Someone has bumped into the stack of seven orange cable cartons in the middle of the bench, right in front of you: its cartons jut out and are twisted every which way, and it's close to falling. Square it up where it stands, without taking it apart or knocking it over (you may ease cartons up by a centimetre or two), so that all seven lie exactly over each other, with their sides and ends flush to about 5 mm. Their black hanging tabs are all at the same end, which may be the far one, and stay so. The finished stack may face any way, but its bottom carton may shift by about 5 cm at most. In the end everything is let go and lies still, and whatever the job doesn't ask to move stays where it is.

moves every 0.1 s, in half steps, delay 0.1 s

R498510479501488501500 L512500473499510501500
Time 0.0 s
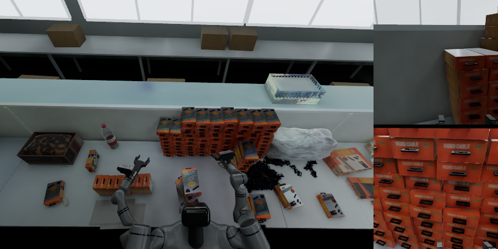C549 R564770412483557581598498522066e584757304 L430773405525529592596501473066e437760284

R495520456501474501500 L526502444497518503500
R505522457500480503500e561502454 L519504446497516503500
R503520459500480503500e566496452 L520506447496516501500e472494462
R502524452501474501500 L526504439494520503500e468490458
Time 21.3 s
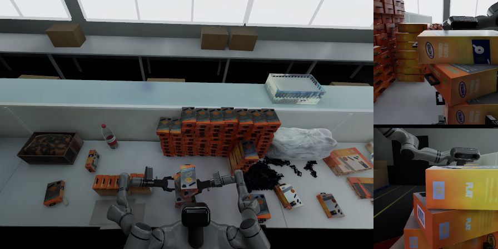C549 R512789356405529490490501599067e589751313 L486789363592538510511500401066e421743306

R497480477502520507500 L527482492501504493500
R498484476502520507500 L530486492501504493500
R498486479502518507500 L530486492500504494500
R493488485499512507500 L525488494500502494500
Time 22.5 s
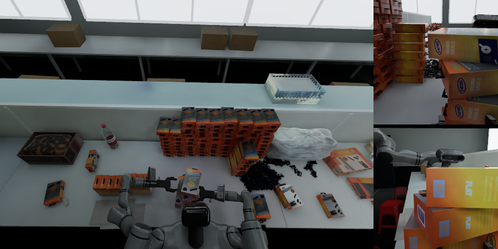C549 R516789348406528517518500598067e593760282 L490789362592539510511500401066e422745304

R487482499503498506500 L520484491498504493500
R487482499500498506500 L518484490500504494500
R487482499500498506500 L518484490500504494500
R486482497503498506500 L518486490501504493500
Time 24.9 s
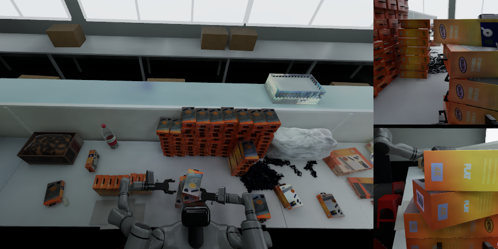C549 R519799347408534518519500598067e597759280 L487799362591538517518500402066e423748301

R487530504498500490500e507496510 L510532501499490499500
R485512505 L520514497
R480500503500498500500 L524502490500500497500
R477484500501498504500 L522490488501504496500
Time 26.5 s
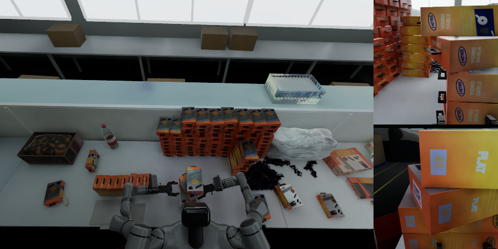C549 R520801354412546487486500599067e597746315 L493800360591538519520500402066e425752295

R483476512500480503500 L523484500503500494500
R482474507501484504500 L520484500503500494500
R480474503500492506500 L518486501501500493500
R480476498500496508500 L517486500500502494500
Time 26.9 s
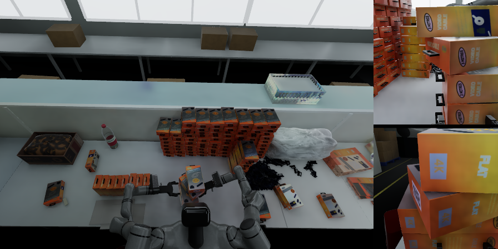C549 R521801356415548481478501598067e593742322 L494800359591537519521501402066e425752294

R480476498500498508500 L516484501
R479476496500498508500 L516484501
R479478496500498508500 L516484501503502494500
R480478498500498508500 L514484503503500494500
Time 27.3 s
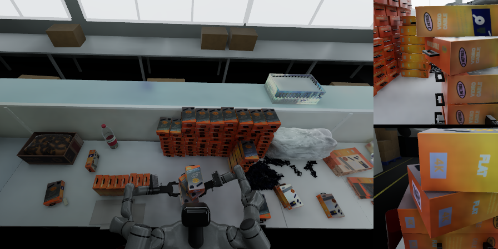C549 R521801356415549480478501598067e593742323 L494800359591537519520501402066e425752294

R480478498500498508500 L514484503
R480478498500498508500 L514484503
R480478498500498508500 L516484504
R480478498500498508500 L516484504
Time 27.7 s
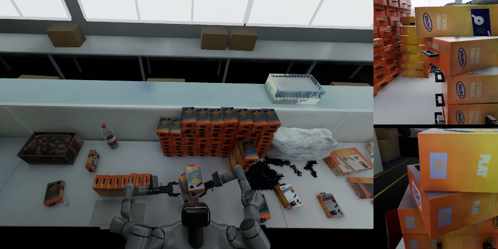C549 R521801356415549480478501598067e593742323 L494800359591537519520501402066e425752294

R477476498502500510500 L514484505
R475474501502502510500 L514484508
R480486500500502508500 L510494507
R486498500499500507500 L507502504500502497500
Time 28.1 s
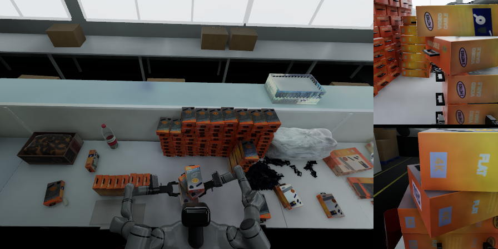C549 R521801356414549482479500598067e593742322 L493800360591537519521501402066e425752295

R497500503499500504500 L500504503499500499500
R506504506501502499500 L490506504499498501500
R516480524 L486470486499486501500
R525458541500504497500 L484432468500476503500
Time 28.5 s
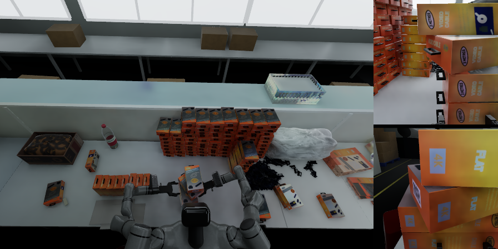C549 R522800357414548482480501598067e593740324 L493798360590537522524499403066e425752290

R525442549503504497500 L482418452501474501500
R525442546501504496500 L485416452500474500500
R524438545503504494500 L506436462500472500500
R518430545503504494500 L525458471500472503500
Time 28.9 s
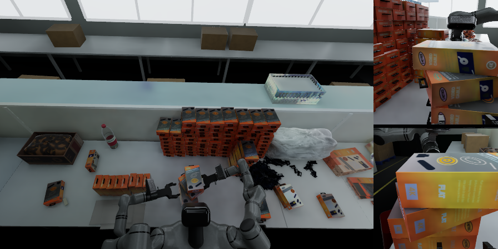C549 R527788367415551485483501599067e594733329 L492780351584537539542500409066e424754267

R494440541 L545480482500474500500
R470452537503502500500 L555496492503474500500
R466472512500500506500 L540498502501484499500
R476490493500498508500 L520492511500494497500
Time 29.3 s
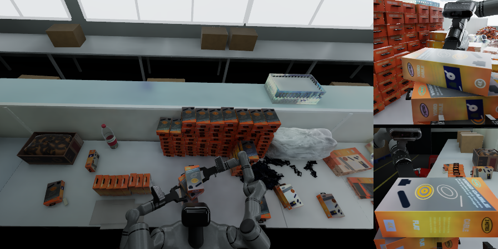C549 R524778373415551487484500599067e594728332 L502778348578537551555500416066e432755254

R483492483499496507500 L510488510
R483482483499496507500 L511478503503500497500
R484480479496496510500 L504478501504508496500
R483480475497496514500 L501478499504514496500e457490531
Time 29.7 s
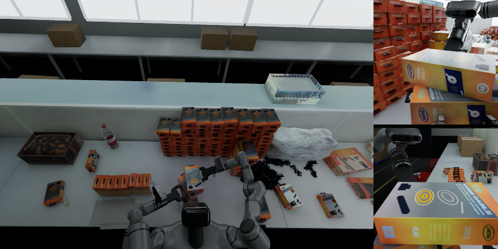C549 R522778372414549486484500599066e594729331 L502777348578538550554500416066e432755256

R481484468496496518500 L497482497501522496500e443486548
R479486464495496523500 L493484493501528496500
R479486464495498523500 L494484494503530497500
R481488468495498520500 L497486494501526496500
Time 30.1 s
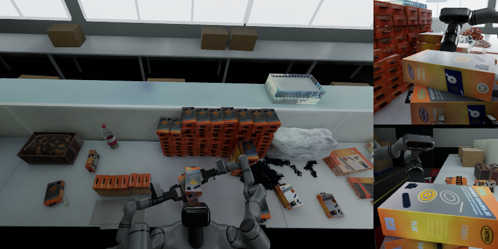C549 R521777367410540485484500599066e595733329 L499777347585537536539500408066e423753264

R483486475498498517500 L501486496501520496500
R483486483497498511500 L506486497501510496500
R484486485499498513500 L506484497501510496500
R484486482499498516500 L503484497501514496500
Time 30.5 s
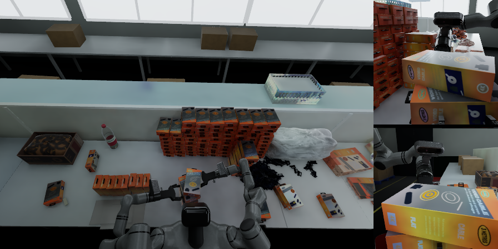C549 R520778364407534484483499599066e595737326 L498777347589537526529500404066e419751273

R483486481496500516500 L503486497501518496500
R483486483497500514500 L503486497501516496500
R486486489499500510500 L507484498503510497500
R487486493499498507500 L510484498
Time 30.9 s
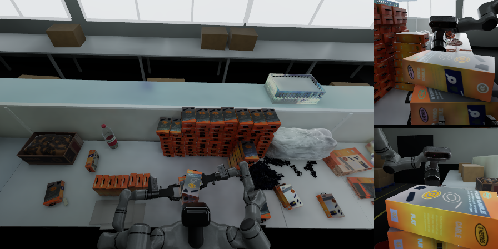C549 R520778361406530484484500599066e595739324 L496777346591538519521500402066e417750277

R487486496502498507500 L511486500
R487484496500498506500 L511486500
R489486497500498506500 L511486500
R489486497500498506500 L511486500
